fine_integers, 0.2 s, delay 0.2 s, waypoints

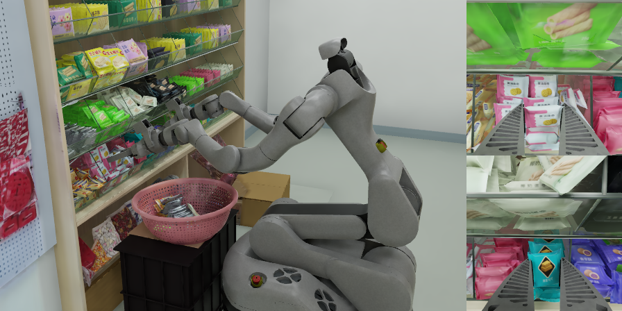R 810 -238 149, 88 -1 -47, 0 -100 0, 52. L 829 0 126, 91 -1 -42, -1 -100 0, 69. Base. Camera -347 1677 858, 35 -87 -34, -93 -37 0
80981,-23767,14928,26857,-42,16202,5156,82931,-40,12648,26420,-84,16891,6916,0,0,0

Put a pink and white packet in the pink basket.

79272,-23809,15128,27036,-90,16051,4950,82300,-79,14248,26460,-33,16749,6731,-13,2,-2
